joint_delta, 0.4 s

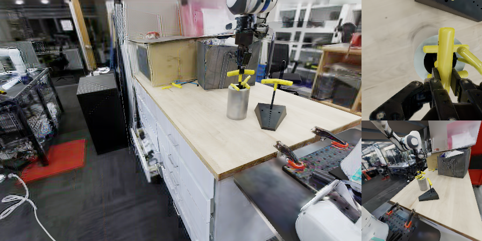R joints 10 12 -13 -120 7 129 -81, 555 -22 228, -6 4 -100, -95 32 7, 19. Camera -114 562 445, 82 -32 -48, -40 -92 -6

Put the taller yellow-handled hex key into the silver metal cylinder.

R495523503494513537488481
